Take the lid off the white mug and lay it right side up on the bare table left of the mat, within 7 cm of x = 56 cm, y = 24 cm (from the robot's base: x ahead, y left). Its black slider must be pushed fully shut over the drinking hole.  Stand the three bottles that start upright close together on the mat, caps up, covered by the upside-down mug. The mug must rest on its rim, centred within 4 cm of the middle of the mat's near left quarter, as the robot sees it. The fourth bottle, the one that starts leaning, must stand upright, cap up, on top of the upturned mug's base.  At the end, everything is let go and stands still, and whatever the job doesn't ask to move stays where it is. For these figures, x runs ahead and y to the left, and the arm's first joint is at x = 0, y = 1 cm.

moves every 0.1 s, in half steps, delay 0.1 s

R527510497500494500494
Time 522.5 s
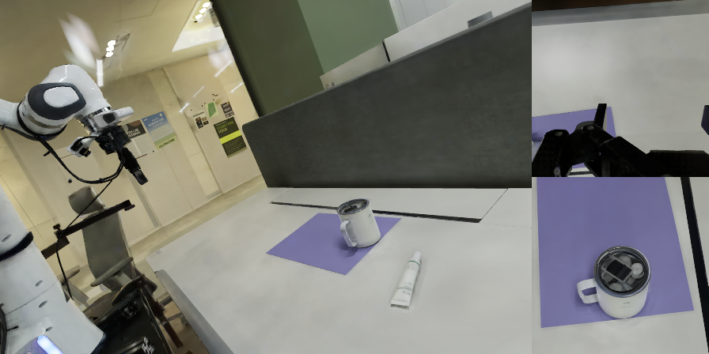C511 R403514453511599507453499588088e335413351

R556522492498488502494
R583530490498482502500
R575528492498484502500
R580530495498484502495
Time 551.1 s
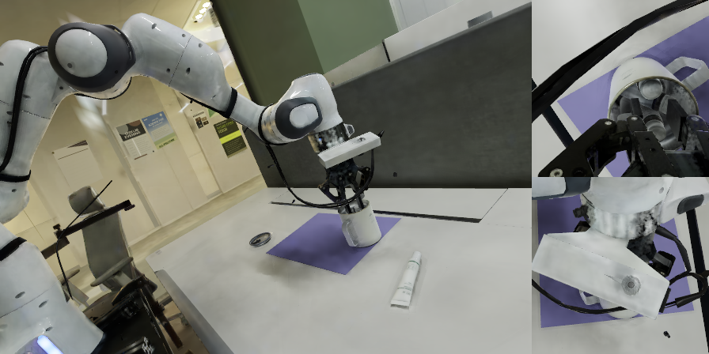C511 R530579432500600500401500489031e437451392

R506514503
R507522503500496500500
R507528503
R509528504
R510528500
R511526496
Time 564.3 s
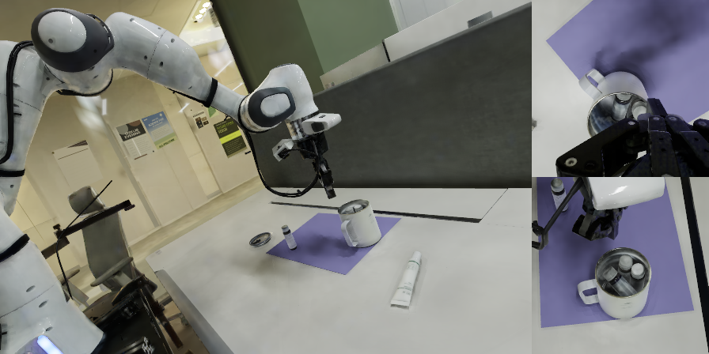C511 R522568439500600500502500600000e426441403

R560538485498522502500
R547544491498518502500
R540548495498516502500
R536548495498514500500
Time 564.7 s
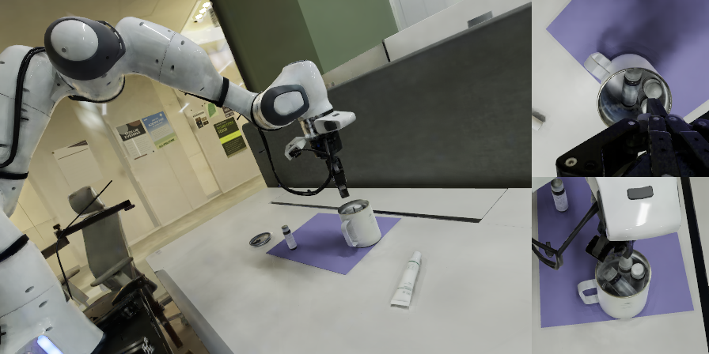C511 R529571437499600500511500599000e430447403

R530540493498512500500
R525536497498510500500
R522534500498508500500
R520534504498506500500
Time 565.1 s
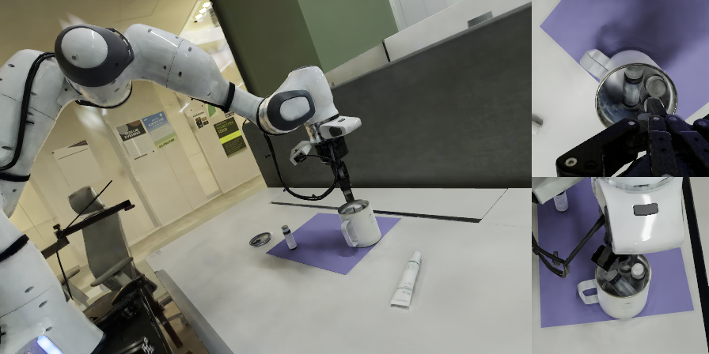C511 R531574436499600500514500599000e432450404

R517534505498506500500
R517534507500506500500
R515530507500506500500
R515524505500506500500
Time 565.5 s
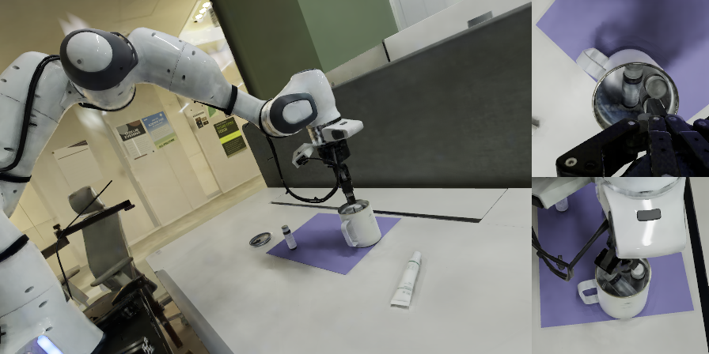C511 R531576437499600500514500599000e432452404

R513520505500506500500
R513518505500506500500
R512518502500506500500
R512520502498506500500
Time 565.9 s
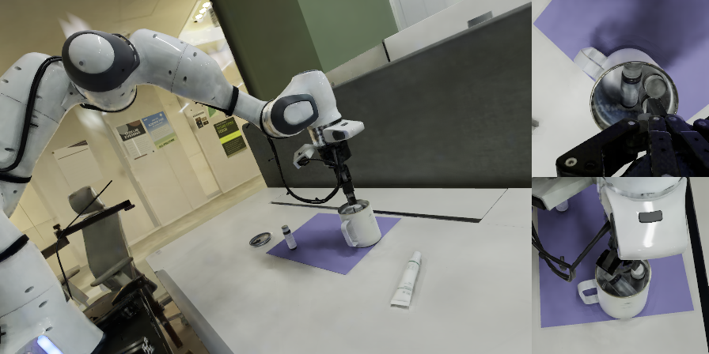C511 R532577437499600500514500599000e433453404

R510518502
R508514502
R506506499
hold
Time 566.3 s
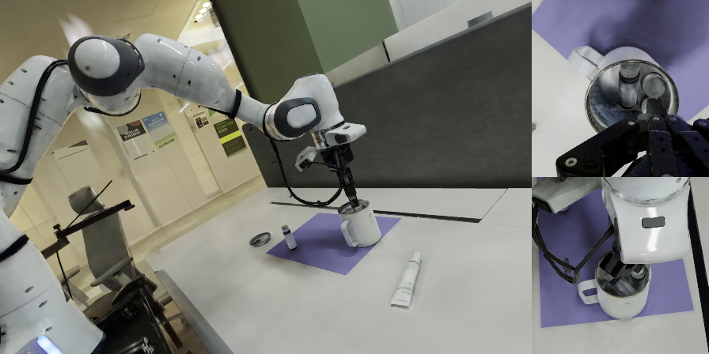C511 R533580438499600500517500599000e434456405

R501496496
R499496496
R499498496
R497498495
R497498495
R497498495
R496498497
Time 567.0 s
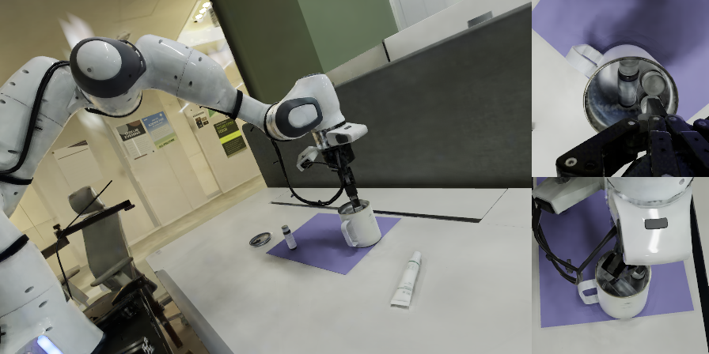C511 R533580438499600499517501599000e434456405

R496498497
R496498499
R496498499
R496498499
R496498499
R496498499
R496498499
R496498499
R500506500
R502512500
R500518500
R498524498
R499528494
R500530490
R503530484
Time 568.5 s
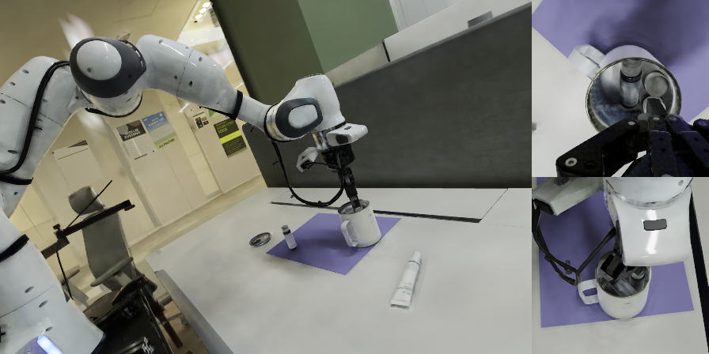C511 R533580437499600499517501599000e434456404

R506530479
R506530481
R505530476
R503530476
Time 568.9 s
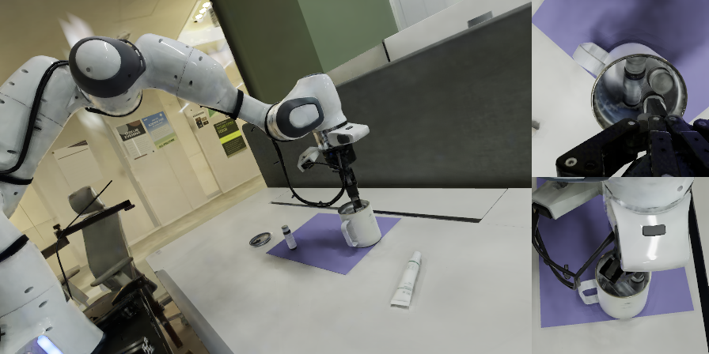C511 R534580436499600499518501598000e434456404

R502530478
R499532475
R495532475
R492532476
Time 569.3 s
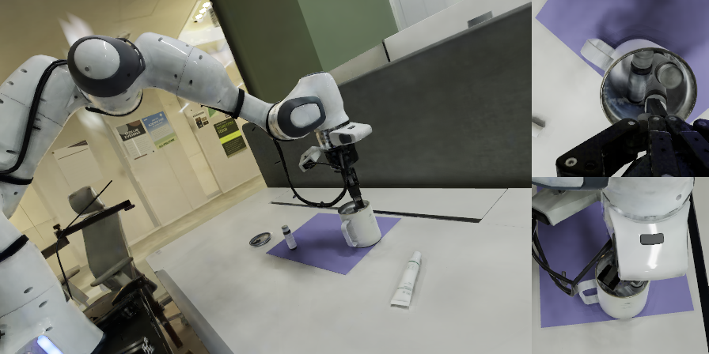C511 R534580433499600499519501598000e435456403

R494532480
R494530487
R497528493502494498500
R497528495502494498500
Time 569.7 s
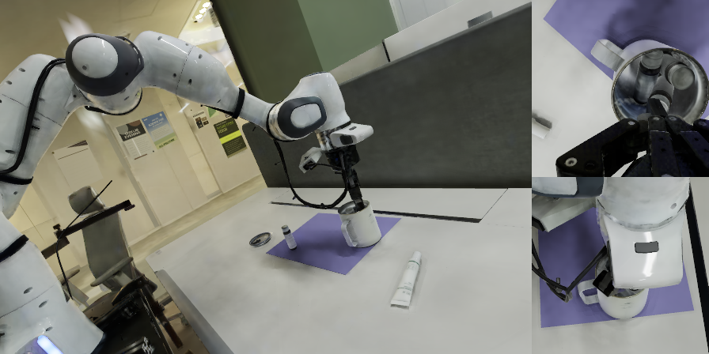C511 R534580431498600499519501598000e435456402

R496528497502494498500
R498528498502494498500
R498528498502494498500
R498528498502494498500
R496512499
R496496499
R494480499
R494466499
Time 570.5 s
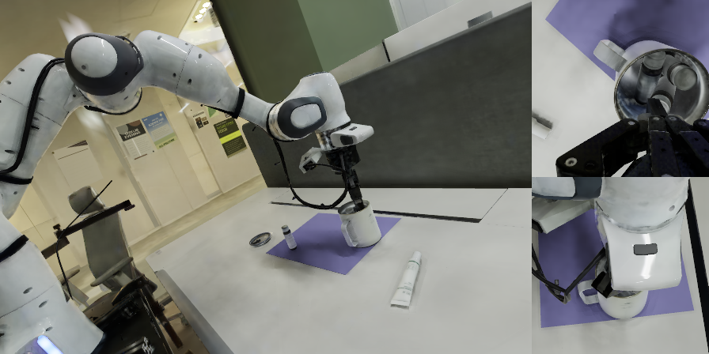C511 R534580431498600499519501598000e435455402

R497472504501492496500
R498482510500490498500
R498496512500490498500
R498508512500490498500
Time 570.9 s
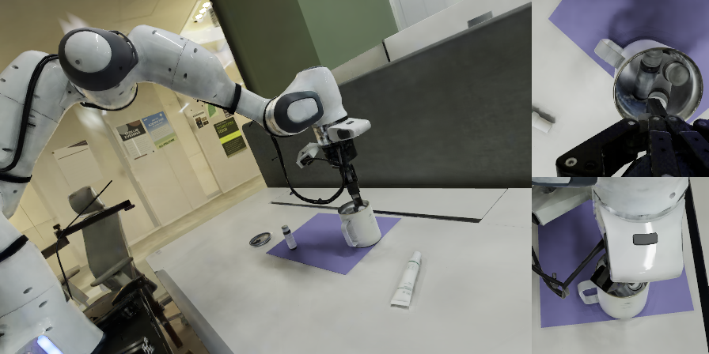C511 R534577431499600499518501598000e434453401

R498516510500490500500
R500516508500490498500
R503516505500492498533
R507514503500492498533
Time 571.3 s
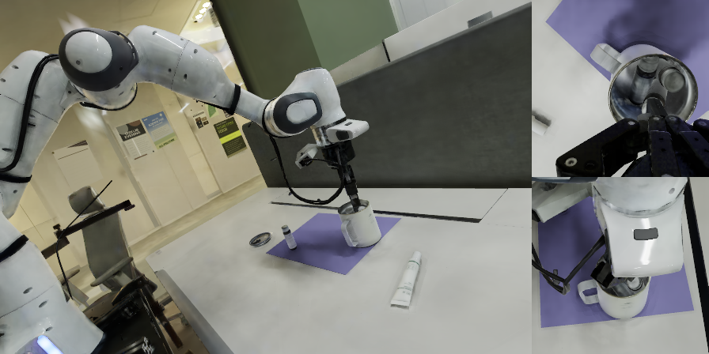C511 R532577433498600499516501599002e434453402

R509512504500492498529
R509512504500494498520
R509512504500494498511
R509510504
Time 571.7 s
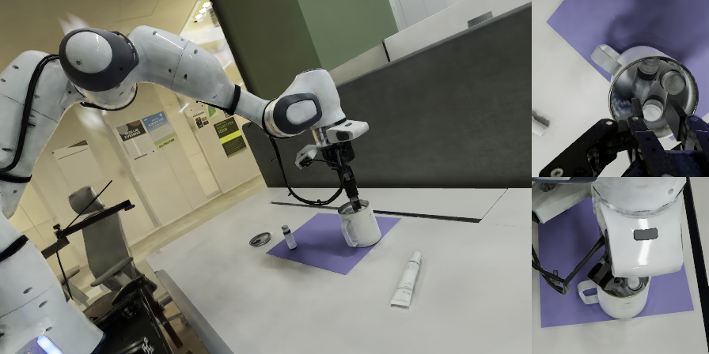C511 R532578433498600499515501599031e434453402

R511508504
R513504505
R513502505
R509500504
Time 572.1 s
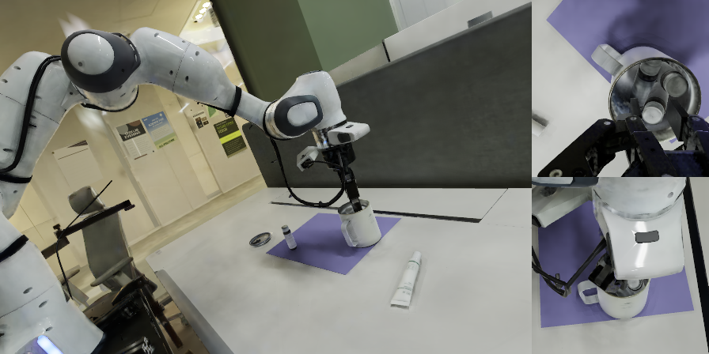C511 R532579433498600499513501599032e434454402

R506500501
hold
hold
hold
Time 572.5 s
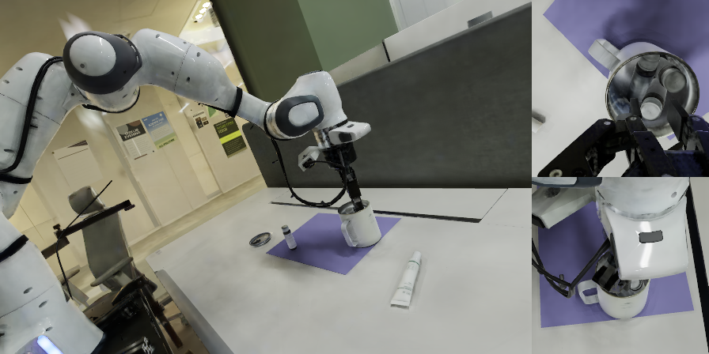C511 R533579433499600499513501599032e434454402

hold
hold
hold
R502506502500496500500
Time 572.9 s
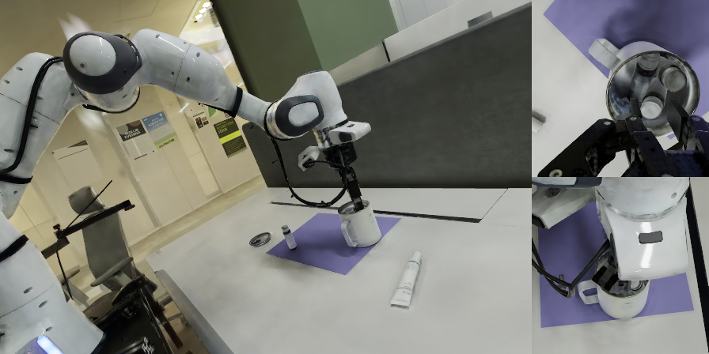C511 R533579433499600499513501599032e434455402

R504512503500490500500
R507516503500486500500
R509520504500486500500
R509514504500490500500
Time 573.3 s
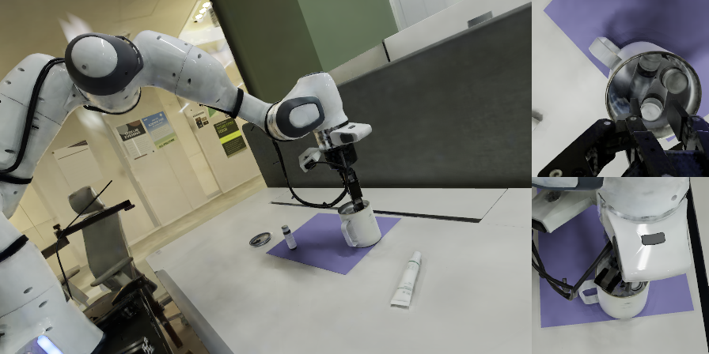C511 R534580433499600499509501600032e435455402

R507516503500494498500
R508516502
R506512501
R504508503500498500494
